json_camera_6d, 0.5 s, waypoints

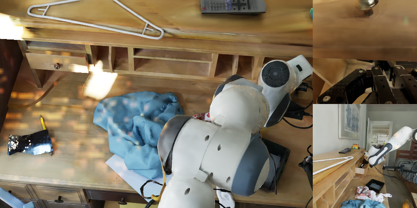R 427 -56 1424, 38 6 92, -91 -18 39, 10. Camera 1352, 0 -56 -83
{"arm": {"position": [0.427, -0.056, 1.424], "rotation": [-0.189, 0.982, 0.009, -0.905, -0.178, 0.386], "gripper": 0.010}}

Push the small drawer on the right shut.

{"arm": {"position": [0.427, -0.056, 1.423], "rotation": [-0.189, 0.982, 0.011, -0.905, -0.179, 0.387], "gripper": 0.021}}
